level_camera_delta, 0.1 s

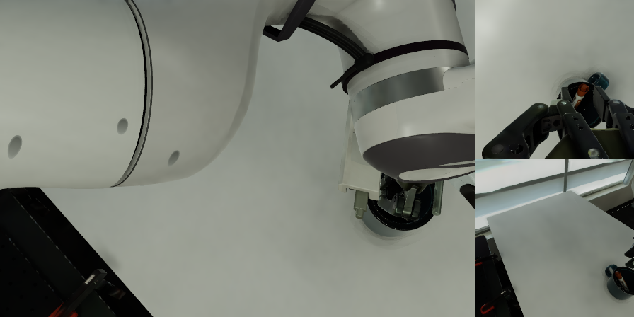R 174 769 199, -18 98 0, 18 3 98, 31. Camera 1002, 0 96 28, 100 0 0

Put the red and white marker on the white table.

R536518504502512499500
